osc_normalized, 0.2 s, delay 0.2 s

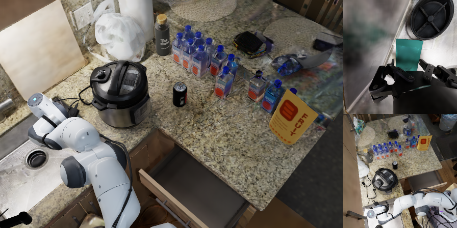R 488 634 12, 18 0 -98, -98 -1 -18, 87. Camera -153 -152 1422, 53 18 -83, 31 -95 -1

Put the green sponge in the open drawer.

[0.000, 0.002, 0.002, 0.000, 0.000, 0.000, 0.23]
